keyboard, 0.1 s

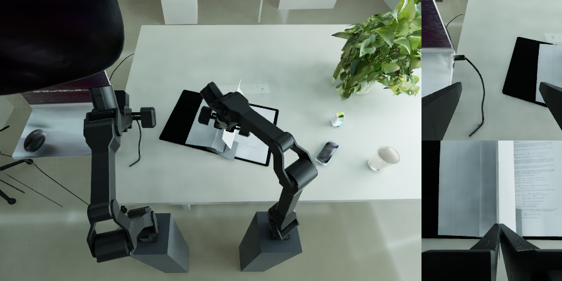R 46 708 537, 5 89 44, 95 9 -29, 0. L -272 600 506, -2 64 77, 100 1 2, 86. Camera 876, -1 83 55, 100 1 0

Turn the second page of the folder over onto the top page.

R> a5 w2
